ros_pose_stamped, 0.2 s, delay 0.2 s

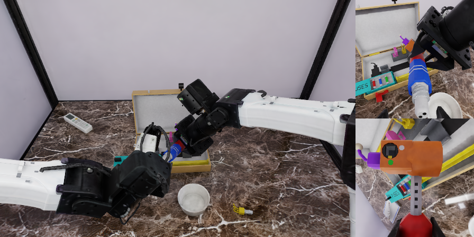R 323 -5 144, 33 45 -83, -55 -63 -55, 30. L 212 49 192, 82 -32 -48, -33 -94 6, 54. Camera -169 -1 663, 76 0 -65, 0 -100 -1
right_pose: {position: {x: 0.3227, y: -0.0048, z: 0.1444}, orientation: {x: -0.899, y: 0.329, z: -0.080, w: 0.277}}
right_gripper: {position: 0.0299}
left_pose: {position: {x: 0.2122, y: 0.0490, z: 0.1915}, orientation: {x: 0.851, y: -0.127, z: 0.498, w: 0.111}}
left_gripper: {position: 0.0544}

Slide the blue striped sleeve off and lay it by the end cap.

right_pose: {position: {x: 0.3227, y: -0.0047, z: 0.1446}, orientation: {x: -0.899, y: 0.330, z: -0.080, w: 0.277}}
right_gripper: {position: 0.0174}
left_pose: {position: {x: 0.2140, y: 0.0418, z: 0.2010}, orientation: {x: 0.843, y: -0.114, z: 0.509, w: 0.135}}
